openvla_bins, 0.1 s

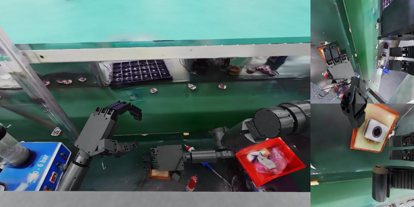R 30 276 694, -1 44 90, 89 42 -20, 70, tips -59 -53 145, -78 -132 143, -55 -152 142, -6 -90 65. L -73 89 490, 71 38 60, -1 -84 54, 70, tips -58 72 136, -71 149 129, -49 175 130, -11 105 32. Base. Camera 755, 0 -66 -75

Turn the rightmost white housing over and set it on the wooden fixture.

127 124 125 128 129 127 152 128 128 128 128 128 128 128 128 128 128 128 128 128 128 128 128 128 128 144 128 128 128 128 128 128 128 128 128 128 128 128 128 128 128
